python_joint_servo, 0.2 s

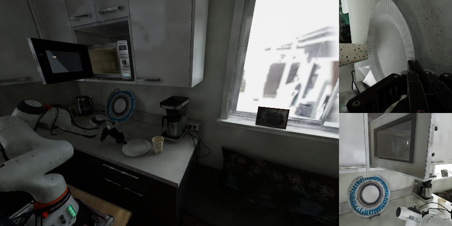R joints -96 -63 114 -115 3 118 21, 514 19 26, -8 -86 -50, 2 51 -86, 4. Camera -188 -683 644, 86 36 -36, 38 -92 -2
arm.servo_j([-1.683, -1.101, 1.987, -2.008, 0.046, 2.052, 0.362])
arm.gripper.move(0.004)

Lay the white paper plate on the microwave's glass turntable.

arm.servo_j([-1.661, -1.206, 1.963, -1.932, -0.024, 1.954, 0.400])
arm.gripper.move(0.000)
